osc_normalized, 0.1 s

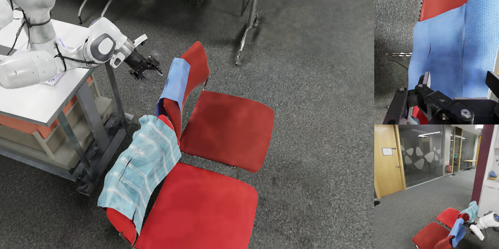R 471 80 747, 66 7 -75, 73 16 66, 88. Camera 938 -782 1705, -21 56 -80, 94 35 0

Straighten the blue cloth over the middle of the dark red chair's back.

[0.000, 0.000, 0.000, 0.006, 0.002, -0.005, -1.00]
